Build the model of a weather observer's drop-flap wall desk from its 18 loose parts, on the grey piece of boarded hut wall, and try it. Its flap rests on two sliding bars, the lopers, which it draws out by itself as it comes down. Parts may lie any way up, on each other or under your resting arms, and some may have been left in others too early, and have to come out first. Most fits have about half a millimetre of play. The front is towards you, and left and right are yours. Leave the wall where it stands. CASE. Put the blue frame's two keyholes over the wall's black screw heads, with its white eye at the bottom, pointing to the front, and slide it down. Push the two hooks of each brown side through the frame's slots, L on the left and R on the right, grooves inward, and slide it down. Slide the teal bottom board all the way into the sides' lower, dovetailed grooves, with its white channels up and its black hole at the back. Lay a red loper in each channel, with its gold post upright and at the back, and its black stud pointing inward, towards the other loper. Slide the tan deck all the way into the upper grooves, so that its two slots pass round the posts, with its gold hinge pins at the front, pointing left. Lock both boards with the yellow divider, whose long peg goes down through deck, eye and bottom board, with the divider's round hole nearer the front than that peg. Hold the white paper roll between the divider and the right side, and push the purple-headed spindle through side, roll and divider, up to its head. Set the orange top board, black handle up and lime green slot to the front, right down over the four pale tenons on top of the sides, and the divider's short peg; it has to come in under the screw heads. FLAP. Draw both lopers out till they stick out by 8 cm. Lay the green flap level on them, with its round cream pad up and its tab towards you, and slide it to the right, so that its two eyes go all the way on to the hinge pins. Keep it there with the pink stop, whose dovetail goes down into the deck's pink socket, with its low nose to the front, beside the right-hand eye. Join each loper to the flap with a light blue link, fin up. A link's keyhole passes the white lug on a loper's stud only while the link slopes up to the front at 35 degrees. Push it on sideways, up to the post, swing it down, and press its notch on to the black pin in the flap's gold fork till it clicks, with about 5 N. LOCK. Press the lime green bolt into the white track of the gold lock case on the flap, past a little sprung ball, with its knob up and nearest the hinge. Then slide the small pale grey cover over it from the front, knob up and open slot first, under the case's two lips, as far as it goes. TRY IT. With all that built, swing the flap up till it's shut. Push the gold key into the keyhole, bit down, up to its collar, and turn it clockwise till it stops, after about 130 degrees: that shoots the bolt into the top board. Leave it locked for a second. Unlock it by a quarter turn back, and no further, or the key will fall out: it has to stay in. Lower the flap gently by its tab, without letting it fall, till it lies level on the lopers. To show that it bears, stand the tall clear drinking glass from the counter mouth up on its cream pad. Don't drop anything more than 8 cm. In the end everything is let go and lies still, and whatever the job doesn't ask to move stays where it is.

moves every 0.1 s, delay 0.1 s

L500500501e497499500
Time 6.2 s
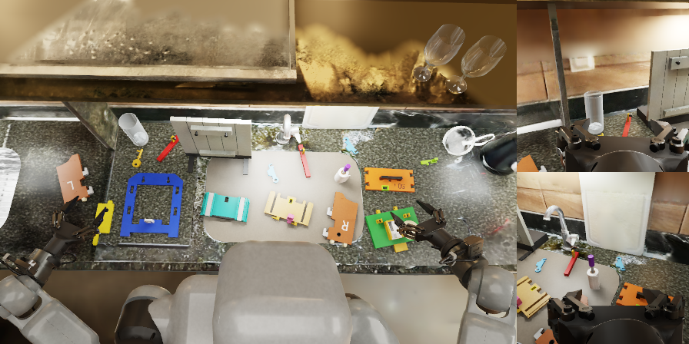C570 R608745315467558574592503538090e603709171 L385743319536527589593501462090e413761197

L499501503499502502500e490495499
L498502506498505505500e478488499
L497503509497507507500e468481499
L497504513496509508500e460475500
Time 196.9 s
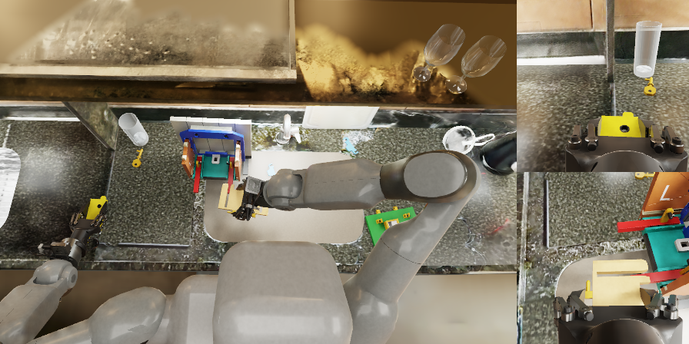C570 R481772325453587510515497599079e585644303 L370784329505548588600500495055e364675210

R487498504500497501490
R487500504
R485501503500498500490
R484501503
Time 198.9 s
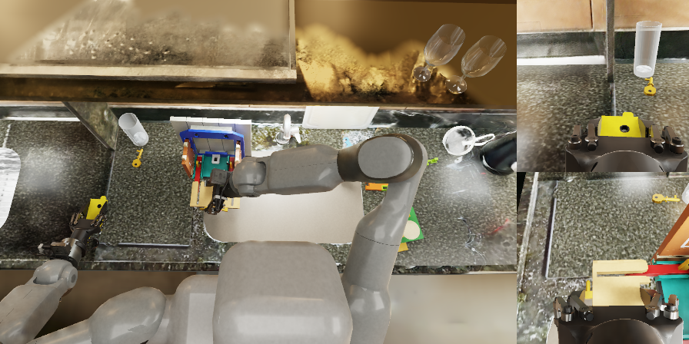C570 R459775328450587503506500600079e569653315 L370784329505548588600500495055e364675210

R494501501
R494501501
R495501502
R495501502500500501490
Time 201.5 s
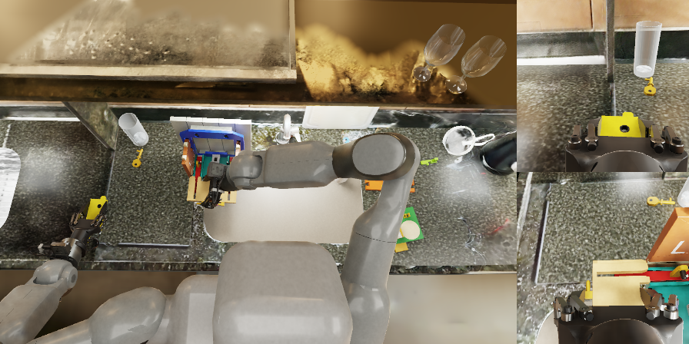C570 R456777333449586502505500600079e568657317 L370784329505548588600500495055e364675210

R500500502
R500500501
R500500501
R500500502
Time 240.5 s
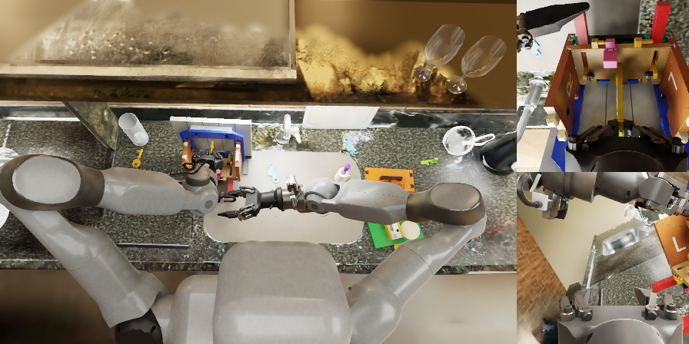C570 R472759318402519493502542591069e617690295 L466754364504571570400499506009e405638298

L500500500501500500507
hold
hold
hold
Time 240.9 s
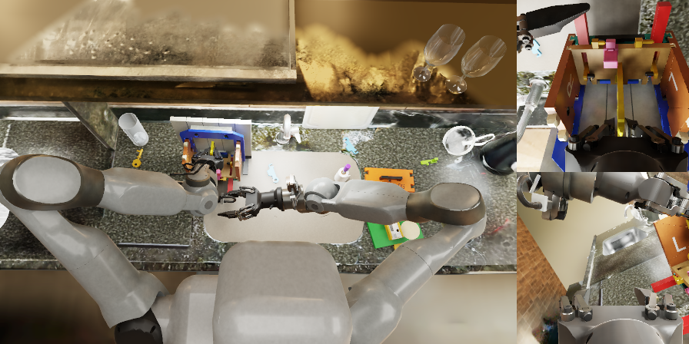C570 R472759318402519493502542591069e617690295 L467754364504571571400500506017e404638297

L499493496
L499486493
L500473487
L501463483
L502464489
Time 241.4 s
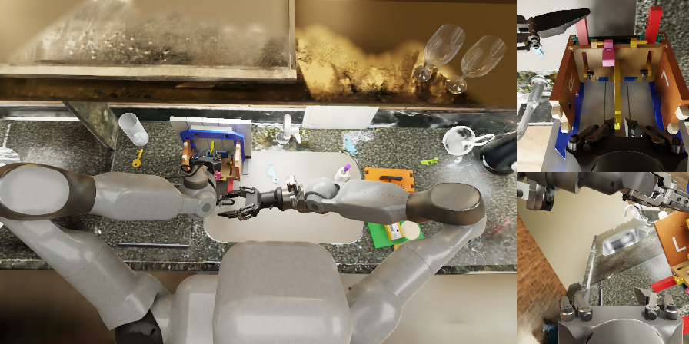C570 R472759318402519493502542591069e617690295 L465748360503571570400499506017e402635292

L502470497
L501483501
L501492501
L500498500
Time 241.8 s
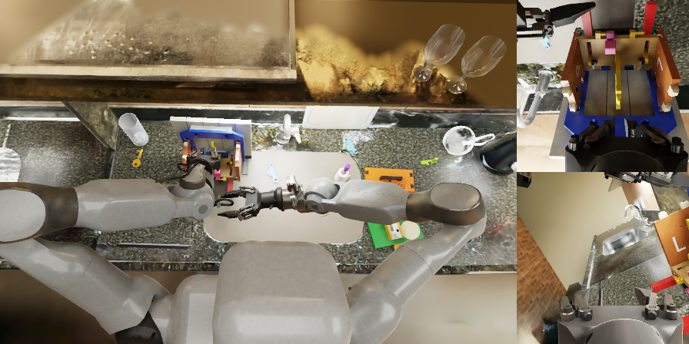C570 R472759318402519493502542591069e617690295 L466739358504571571400499506017e398631284

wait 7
R502500499503498498500e499495501
R509502495510492494500e498483501
R519504493519485489500e497469500
R531508497525480484500e495457498
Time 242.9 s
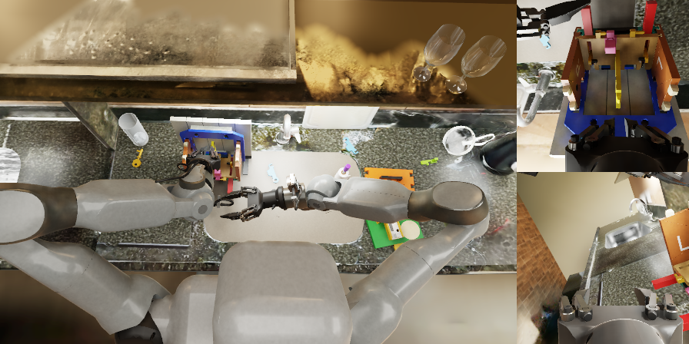C570 R474760316404526488497533594069e617685295 L466738358504571571400499506017e398631284

R544512506528479480500e494450493
R554514516528481477500e494448488
R558511523525484477500e495451484
R552505525520488481500e495461484
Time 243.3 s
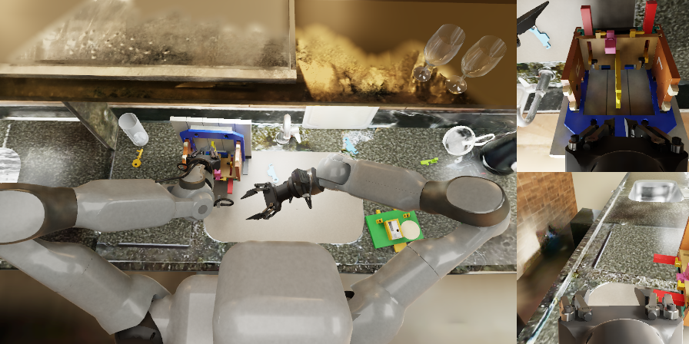C570 R493766318422558478473500596069e615668292 L466738358504571571400499506017e398631284

R535500519513493488500e497475488
R515499509505498494500e498488494
R504500503
hold
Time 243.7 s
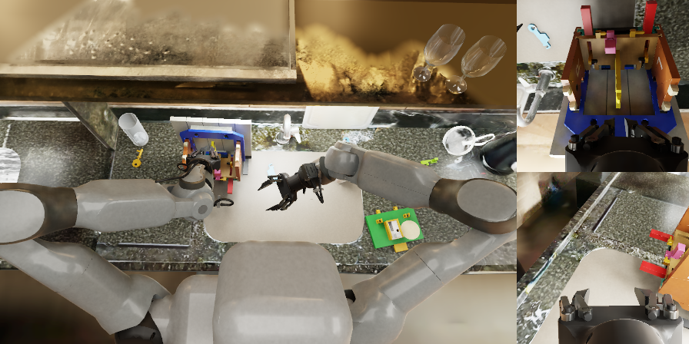C570 R505767324433572482464490593069e614658288 L466738358504571571400499506017e398631284

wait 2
R512505501503497494500e496492499
R544515508509491480500e485471497
R588516523517486463500e470446490
R626498543522486451500e458429479
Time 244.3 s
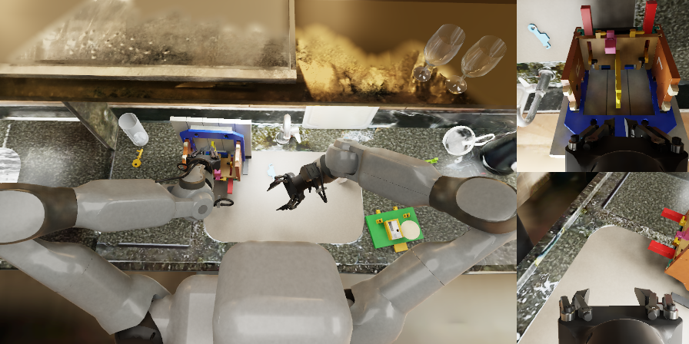C570 R519772326451586484455491589069e610651287 L466738358504571571400499506017e398631284

R642466556524490448500e454427466
R631443554522495454500e457438461
R587447534515499471500e470460469
R536473513506500488500e486483485
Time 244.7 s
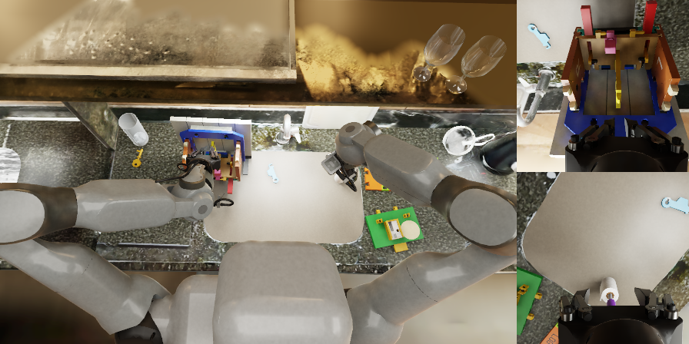C570 R570761347514598511441500581069e595628276 L466738358504571571400499506017e398631284

R508493501501500497500
hold
hold
hold
R500503501500500500462
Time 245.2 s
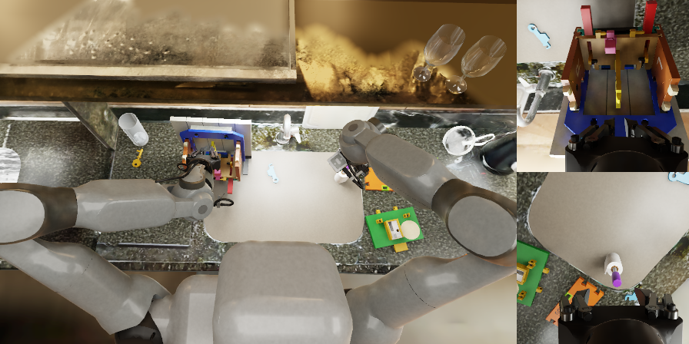C570 R576756348521597514441501581069e593624273 L466738358504571571400499506017e398631284

R500505503500500500462
R500506504500500500473
R501505505500500500491
R500504505
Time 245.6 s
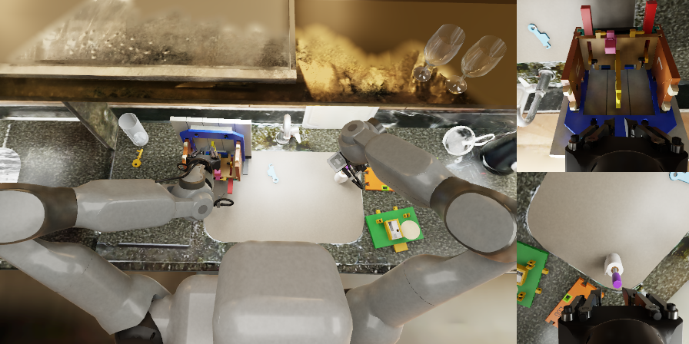C570 R576758349521597513441501581032e592625275 L466738358504571571400499506017e398631284

R499504504
R499504504
R500504504
R500504505
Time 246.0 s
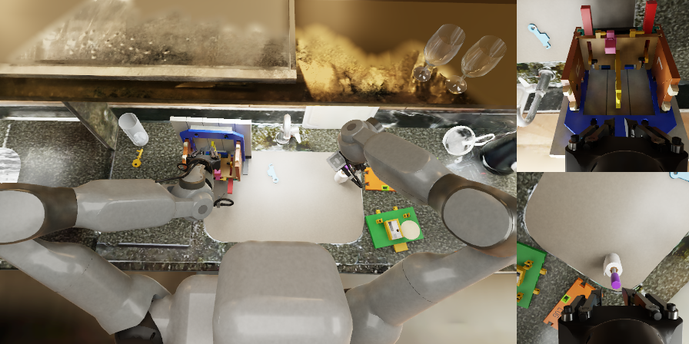C570 R576760350521597513441502581031e592626276 L466738358504571571400499506017e398631284

R499504505
R499503505
R500503504
R500504504
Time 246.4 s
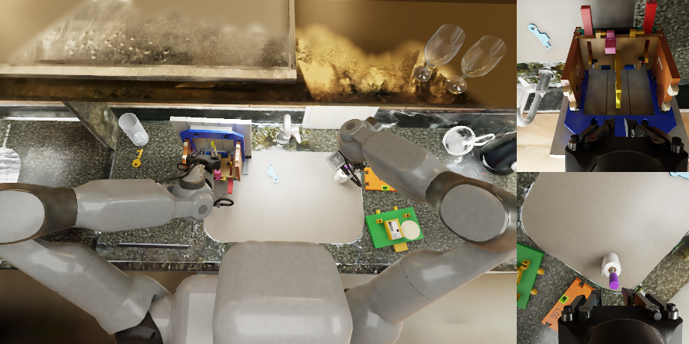C570 R576761351521597513441502581031e592626278 L466738358504571571400499506017e398631284

R499504504
R499503504
R499501503
R500500502
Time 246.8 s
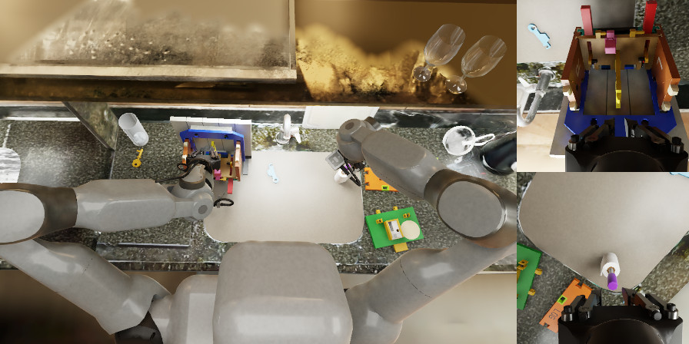C570 R576763352521597513441502581031e592627279 L466738358504571571400499506017e398631284

R500499502
R499499502
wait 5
L502501498498499498500e498501499
L505504492495496493500e493504498
L510505485492493487500e488506496
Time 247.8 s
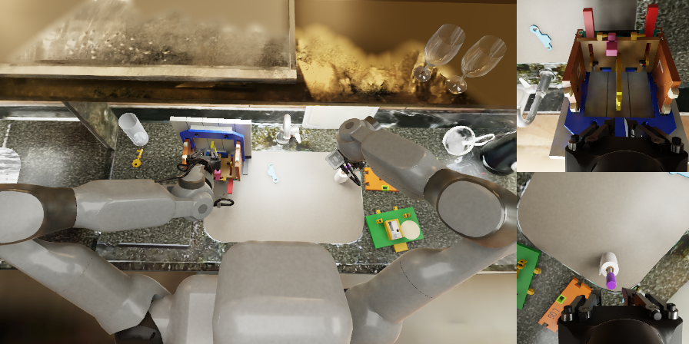C570 R576763352521597513441501581031e592627280 L466739357505572569400502504017e397632283

L514505479490491483500e484509494
L518503476489491481500e482510493
L520500476488490480500e482511492
L519497479489491482500e484511493
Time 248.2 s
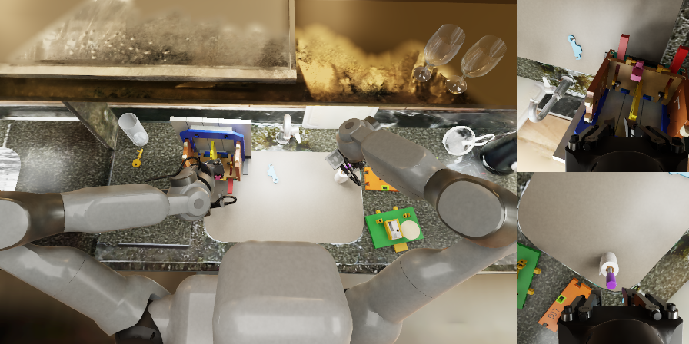C570 R576763352521597513441501581031e592627280 L472741348515580558404527488017e391635281

L516496484492493486500e487509495
L510497490496495491500e493505497
L505498496499499497500e498502499
L502500499
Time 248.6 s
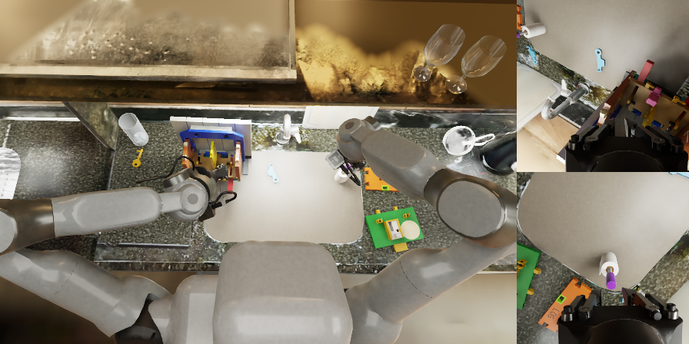C570 R576763352521597513441501581031e592627280 L478740342524582552412541476017e386638279

hold
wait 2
L504502500499500499500e500501502
L513506499496500496500e503503509
L526512497492500492500e508505518
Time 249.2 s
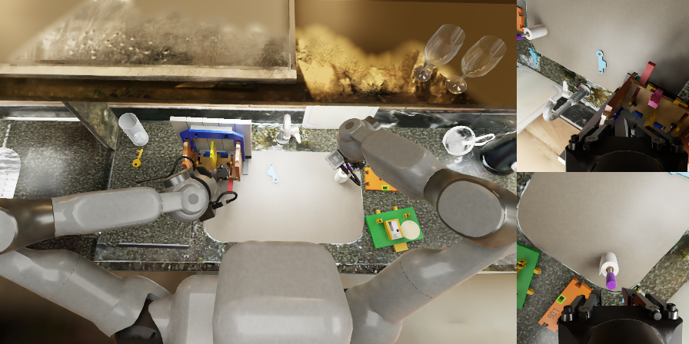C570 R576763352521597513441501581031e592627280 L479741341526582551413542476017e387639281

L538518496489500488500e513509527
L550521495486499484500e517514535
L560522493483498481500e521520541
L569520494482496479500e525527545
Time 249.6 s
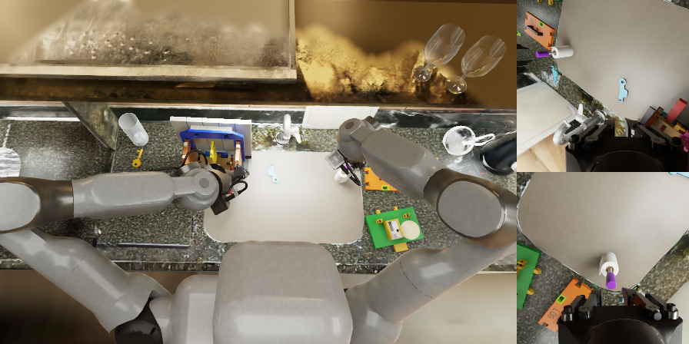C570 R576763352521597513441501581031e592627280 L498748339543583536423554466017e392644292

L576519496480493476500e528535548
L581517498479490474500e530543548
L580515503478486474500e532551545
L578514507477483474500e533558540
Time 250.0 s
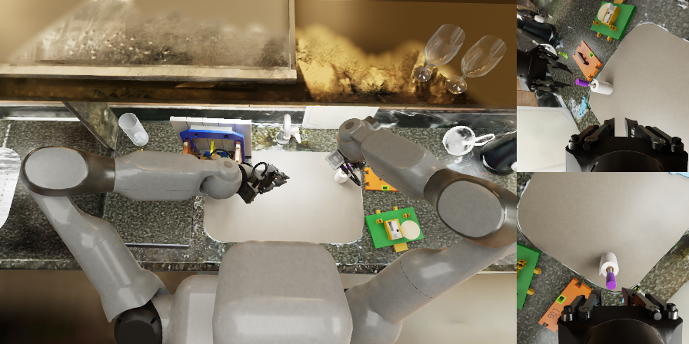C570 R576763352521597513441501581031e592627280 L530755337568570521452564441017e403659310

L573514513476480475500e533564534
L565518517475477477500e534567526
L555524521476475480500e533568519
L544530521476474484500e531567511
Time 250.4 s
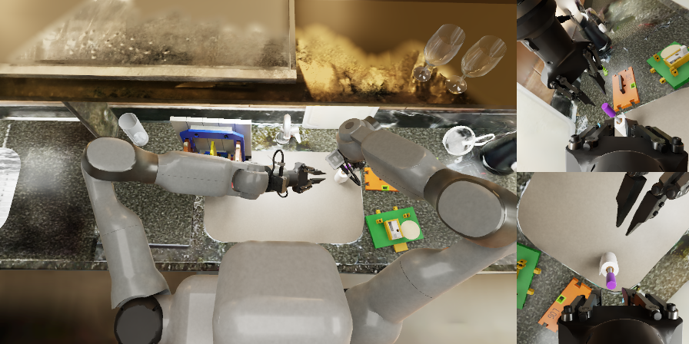C570 R576763352521597513441501581031e592627280 L559761343583550524497548412017e417684324

L533535519477475488500e529564504
L525538515479477491500e526557499
L517539511481479494500e523550495
L511536506484482496500e519540493
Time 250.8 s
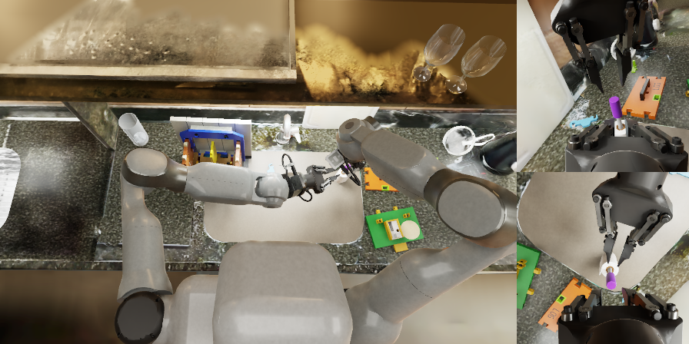C570 R576763352521597513441501581031e592627280 L572775350580546539536516408017e428708326

L506528503488487497500e513529494
L503517500493493499500e508517496
L501507501497497500500e503507498
hold
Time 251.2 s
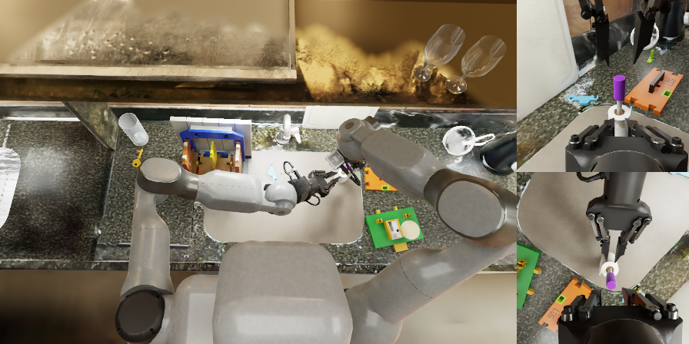C570 R576763352521597513441501581031e592627280 L574784351575549544550501414017e433719324

hold
hold
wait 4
L500500500500500500534
L500500500500500500534
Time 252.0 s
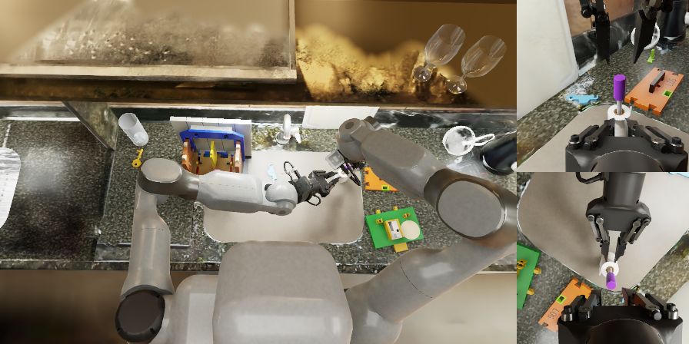C570 R576763352521597513441501581031e592627280 L575785351575550544551501414022e433720324

L500500500500500500523
L500500500500500500506
hold
hold
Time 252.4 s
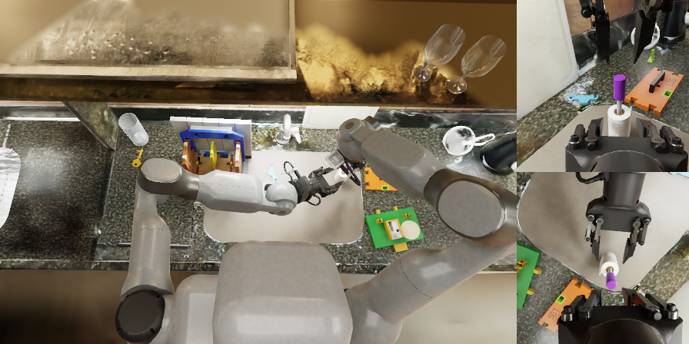C570 R576763352521597513441501581031e592627280 L575785351575550544551501414051e434719324

hold
R501506501 L502503501
R502512501 L505507502
R503516500 L506509503e514486506
R503512500 L503506502e513479507
R503511500 L503507505
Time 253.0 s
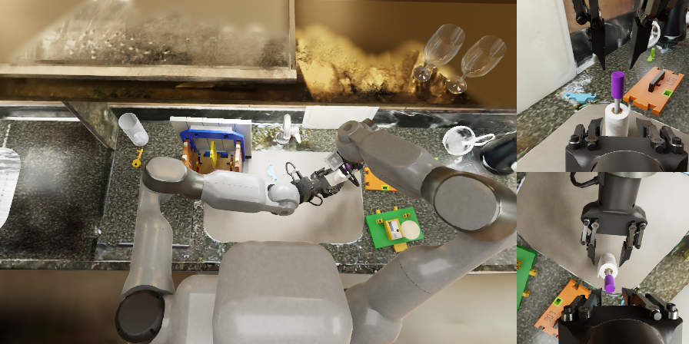C570 R576767353520597514441501581031e592629282 L577787351575549544551499414051e437718324

R503513501 L505510506
R503515500 L507513505e515494502
R503512499 L505510503e514490503
R503509500 L503507504
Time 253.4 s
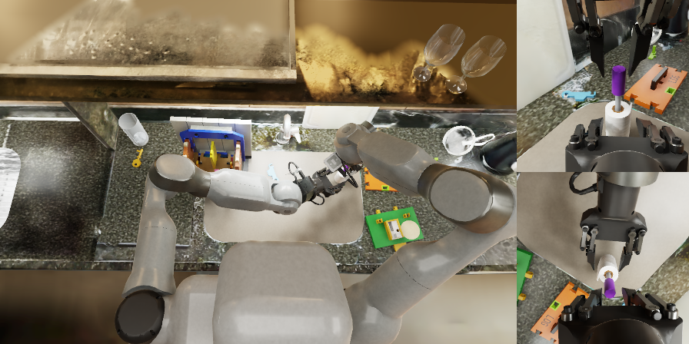C570 R576771354520597514441501581031e591631285 L579791353575550544551500414051e442715325

R503508500 L503506505
R503507500 L503507504
R503507499 L504508503e510496501
R503507500 L502506502e509493502
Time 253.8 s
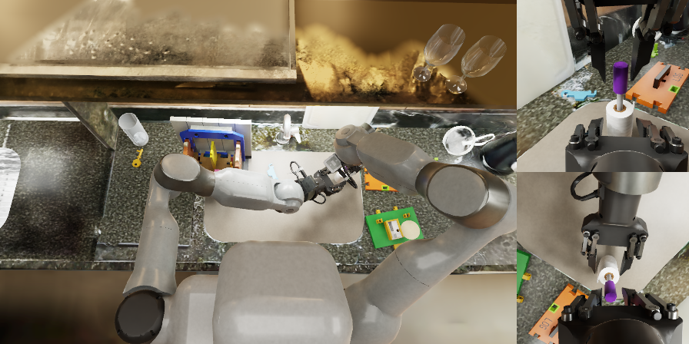C570 R577774354520597514441501581031e592632287 L581793354575550544551500414051e445715326

R502508499 L500501502
R502505499 L499500502
R502503499
R502501500501500499475 L500499500501500500473
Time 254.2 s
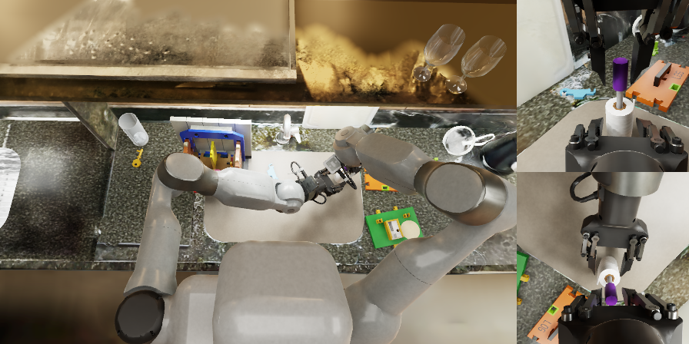C570 R577776354521597514441501581031e592633288 L581794355575550544551500414051e447713326

R502501500501500499475 L500499500501500500473
R501501497500500500485 L500500500500500500482
R500501498499500500491 L500500499500501500486
R500501498499500500491 L500500499500500500486
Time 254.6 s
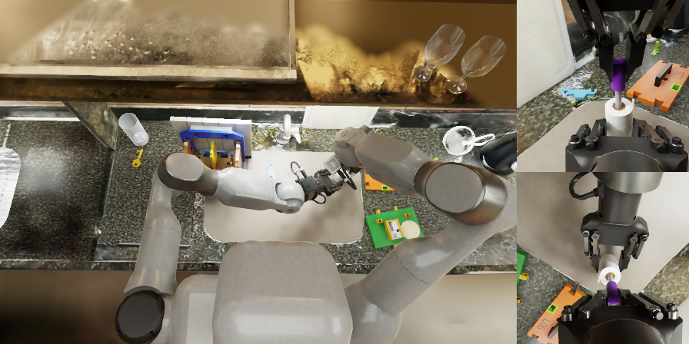C570 R578776355521597515441501581017e592633288 L581794355575550545551501414039e447713326

R500501499500500500491 L500500500500500500486
R500498499
R500494499
R500489499
R500485500
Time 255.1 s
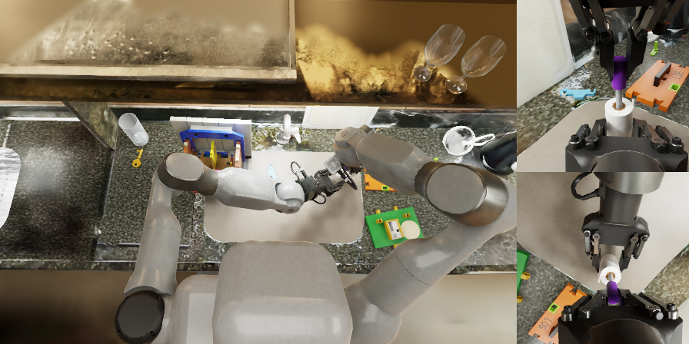C570 R578775354521597514441501581017e592633288 L581794355575550544551501414039e447713326

R500486501
R500486501 Le503494501
R500485500 Le503494501
R500484501
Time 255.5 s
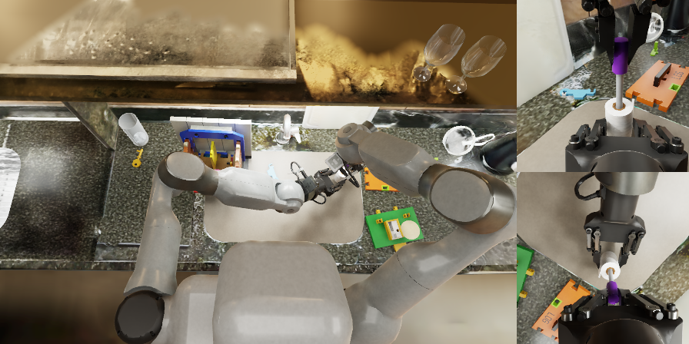C570 R578770354521597514441501581017e592630284 L581794355575549544551501414039e447712326

R500484501
R499487501
R499488501 L500499500
R500487501
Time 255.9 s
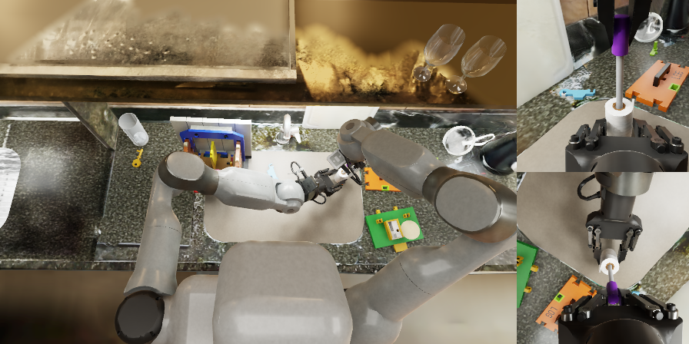C570 R578765354521597514441501581017e592628281 L581794355575550544550501414039e447712326

R500487501 L500498501
R499488501
R499489501
R499490501 L499499500
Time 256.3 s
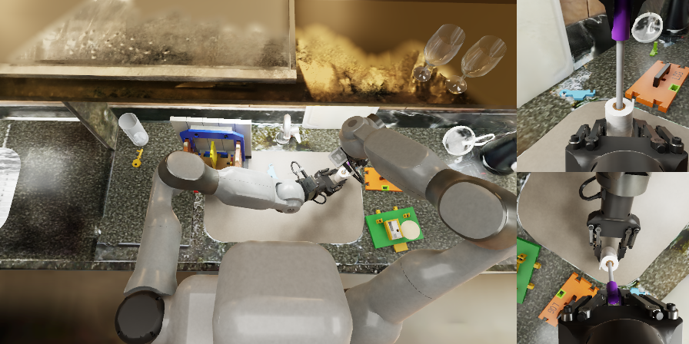C570 R578761354521597514441501581017e592627279 L581794355575550544550501414039e447711326

R499490501 L499498500
R500492502
R500483502 L500490500
R500473502 L500481500
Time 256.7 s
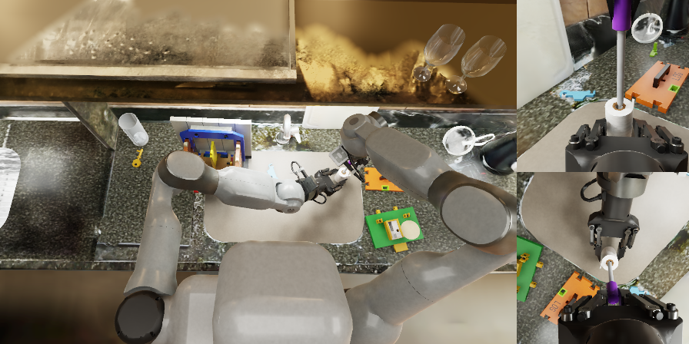C570 R578758353521597513441502581017e592625277 L581793355575550544551501414039e447711327

R500479505 L501484500
R500491505 L501494499
R500498501
R500498501
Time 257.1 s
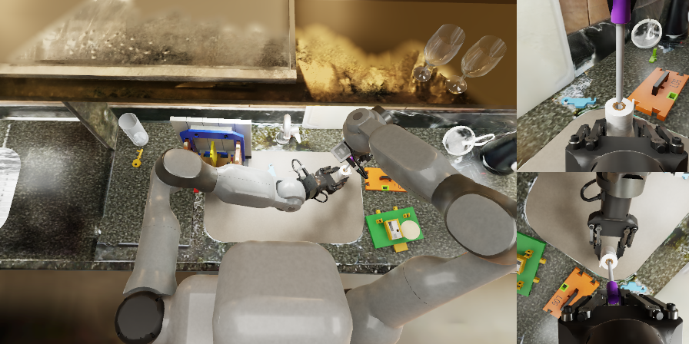C570 R578752354521597514441501581017e592624273 L581789355575549544550501414039e446708327

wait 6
L494497490
L489494482
L491492479
L496495488
